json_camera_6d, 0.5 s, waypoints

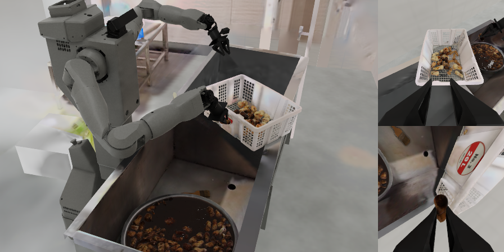R 176 -25 1790, 50 52 70, 43 -85 32, 17. L 208 -409 2079, 48 86 -17, -80 35 -49, 39. Camera 1149, 0 -83 -56
{"right": {"position": [0.176, -0.025, 1.790], "rotation": [-0.755, -0.138, 0.641, 0.427, -0.845, 0.321], "gripper": 0.017}, "left": {"position": [0.208, -0.409, 2.079], "rotation": [0.363, -0.377, -0.852, -0.797, 0.348, -0.494], "gripper": 0.039}}

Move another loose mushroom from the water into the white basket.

{"right": {"position": [0.280, -0.181, 1.845], "rotation": [-0.720, -0.108, 0.686, 0.428, -0.847, 0.316], "gripper": 0.015}, "left": {"position": [0.208, -0.409, 2.079], "rotation": [0.364, -0.377, -0.852, -0.797, 0.348, -0.495], "gripper": 0.040}}
